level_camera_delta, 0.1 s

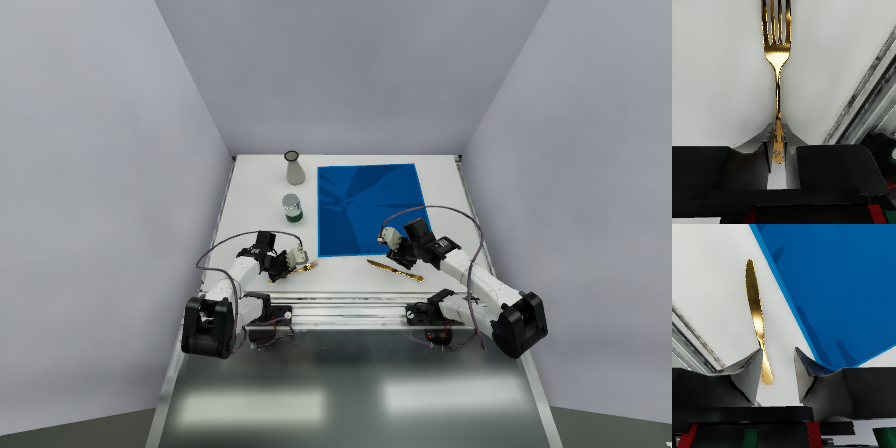R 232 887 374, -37 87 33, 42 -16 89, 40. L -201 954 334, 43 89 17, 37 0 -93, 11. Camera 972, 0 86 50, 100 0 0

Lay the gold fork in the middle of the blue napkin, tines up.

R501515484495497495499 L500500500500500500489
